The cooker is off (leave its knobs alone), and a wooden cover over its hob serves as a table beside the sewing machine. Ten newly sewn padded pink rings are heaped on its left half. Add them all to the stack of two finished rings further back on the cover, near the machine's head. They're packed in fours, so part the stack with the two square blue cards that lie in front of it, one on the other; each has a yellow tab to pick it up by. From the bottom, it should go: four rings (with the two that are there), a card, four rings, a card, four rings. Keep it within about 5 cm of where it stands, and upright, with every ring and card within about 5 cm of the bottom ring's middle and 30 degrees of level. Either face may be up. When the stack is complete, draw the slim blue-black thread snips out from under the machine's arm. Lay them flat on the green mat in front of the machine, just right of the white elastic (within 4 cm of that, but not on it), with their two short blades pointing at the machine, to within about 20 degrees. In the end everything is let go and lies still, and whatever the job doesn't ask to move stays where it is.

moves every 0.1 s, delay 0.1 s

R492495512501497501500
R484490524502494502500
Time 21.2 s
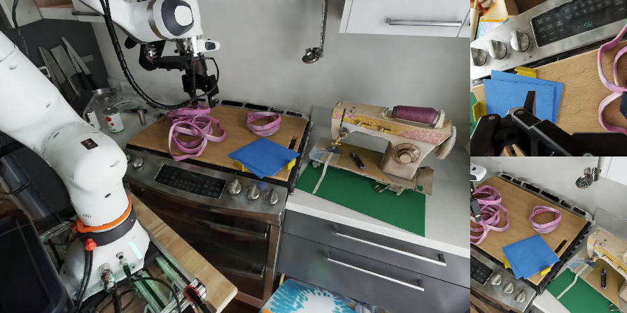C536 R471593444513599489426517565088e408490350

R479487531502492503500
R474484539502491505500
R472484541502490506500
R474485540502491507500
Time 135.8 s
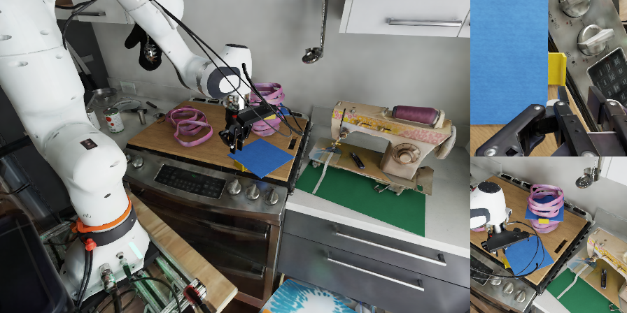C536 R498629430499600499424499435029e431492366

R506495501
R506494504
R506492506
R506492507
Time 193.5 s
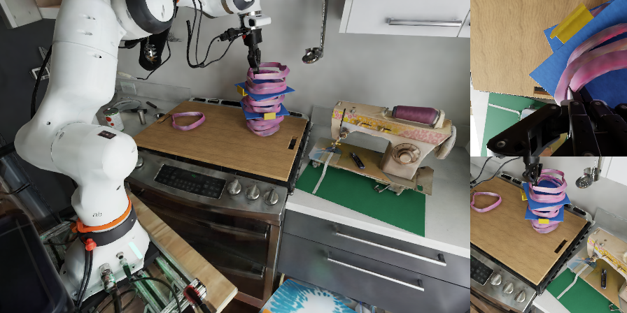C536 R520584497514598487528508596005e441516407

R495507499
R495504499
R495504499
R495504499
R495504499
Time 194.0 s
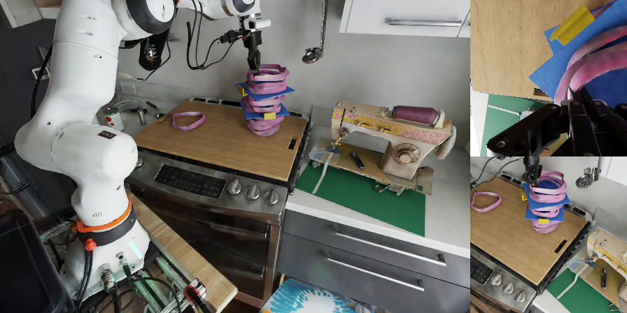C536 R519585498514598488528508596005e441516407

R496503498
R496501497
R497498496
R497496496
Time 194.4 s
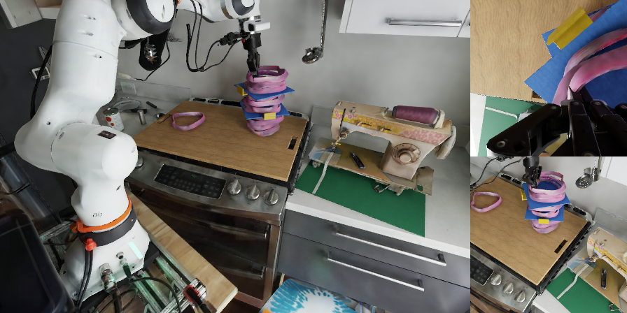C536 R519586498513598488527508596005e441515406

R498496496500500500524
R499498498500500500524
R500499499500500499524
R502501500500500499511
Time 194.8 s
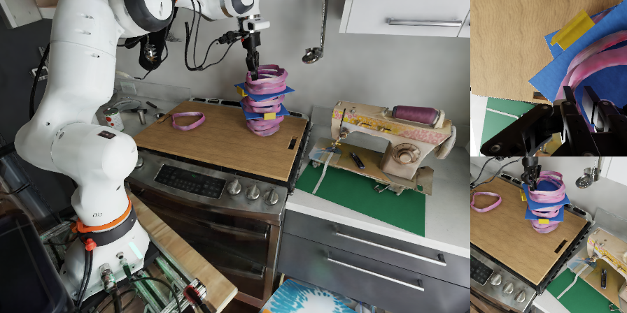C536 R518585497513599489527507596029e441514405

R501490501
R499479502
R493462504499497498500
R487449505498494498500
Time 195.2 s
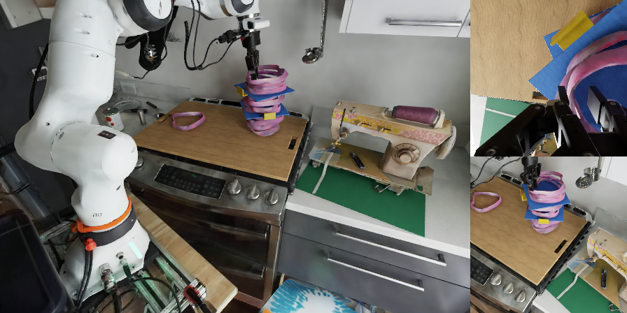C536 R517582498513599490527506596029e440513404

R475457504496488496500
R465470503495484494500
R465486501495484494500
R461502498494484494500
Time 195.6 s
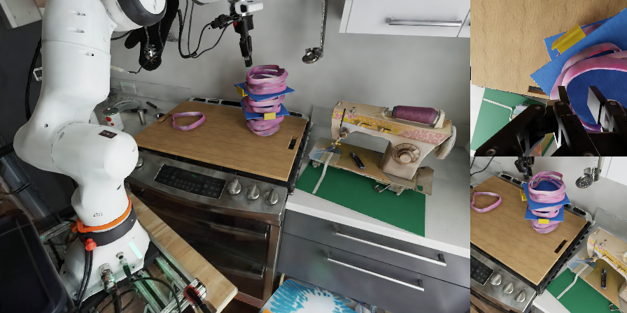C536 R508571500517598491515507599029e436509401

R462511496495483493500
R465514495496483494500
R465519495496483494500
R465521496496483494500
